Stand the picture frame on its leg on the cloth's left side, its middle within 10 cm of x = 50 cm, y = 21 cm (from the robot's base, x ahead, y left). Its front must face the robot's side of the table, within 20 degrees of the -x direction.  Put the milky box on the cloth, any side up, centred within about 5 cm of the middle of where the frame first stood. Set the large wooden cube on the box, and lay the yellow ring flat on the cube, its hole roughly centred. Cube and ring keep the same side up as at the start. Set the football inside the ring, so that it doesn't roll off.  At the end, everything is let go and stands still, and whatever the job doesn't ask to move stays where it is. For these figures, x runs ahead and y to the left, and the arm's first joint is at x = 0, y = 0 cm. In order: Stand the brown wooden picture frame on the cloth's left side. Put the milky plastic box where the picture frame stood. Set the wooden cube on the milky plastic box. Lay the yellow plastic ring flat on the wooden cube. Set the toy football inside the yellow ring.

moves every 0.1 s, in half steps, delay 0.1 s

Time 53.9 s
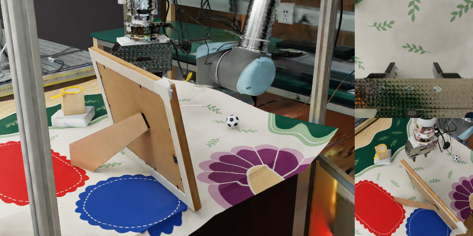C520 R475592542500600500405500470060

R713534518500400500500
R688536537500408500500
R658534549500416500500
R626530551500430500500
R590524544500448500500
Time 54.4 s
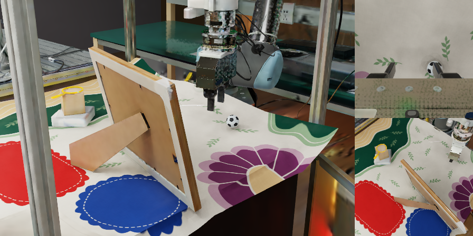C520 R525600547500600500459500409060

R554516528500468500500
R523508514502486500500
R505502503
hold
hold
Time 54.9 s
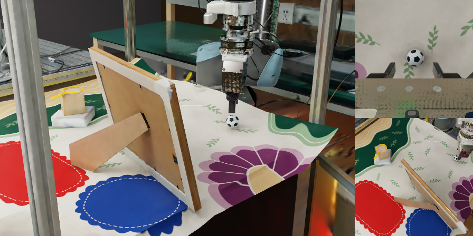C520 R535603552500600500477500403060

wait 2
R500512500
R500524500
R500532502
R500530502
R500528502
